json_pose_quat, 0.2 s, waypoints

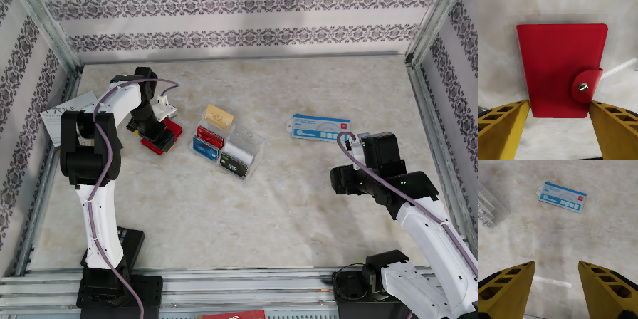R 236 -256 146, 56 11 -82, 18 -98 -1, 59. L 425 264 28, 1 1 -100, -57 -82 -2, 78. Camera -159 -12 942, 49 2 -87, -1 -100 -4
{"right": {"position": [0.236, -0.256, 0.146], "rotation": [0.031, -0.951, -0.083, -0.295], "gripper": 0.059}, "left": {"position": [0.425, 0.264, 0.028], "rotation": [0.009, -0.954, 0.300, -0.004], "gripper": 0.078}}

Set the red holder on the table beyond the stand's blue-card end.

{"right": {"gripper": 0.060}, "left": {"position": [0.424, 0.259, 0.021], "rotation": [-0.004, -0.954, 0.300, -0.007], "gripper": 0.073}}
